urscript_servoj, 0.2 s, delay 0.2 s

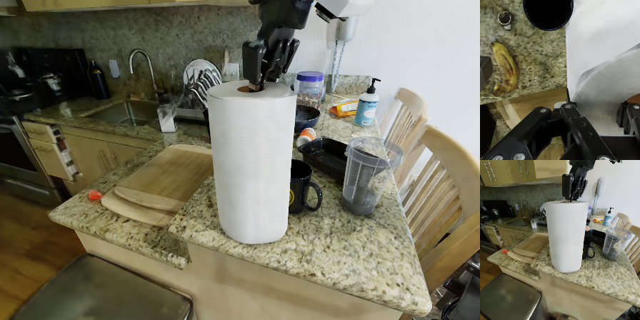R joints 7 2 21 -98 -4 116 13, 574 289 267, 25 7 -96, -27 96 0, 40. Camera 263 572 384, 69 -51 -52, -61 -79 -3
servoj([0.1253, 0.0393, 0.3631, -1.7157, -0.0659, 2.0235, 0.2199])
rq_move(140)

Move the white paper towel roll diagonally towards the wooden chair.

servoj([0.1284, 0.0470, 0.3652, -1.6770, -0.0757, 1.9841, 0.2234])
rq_move(254)
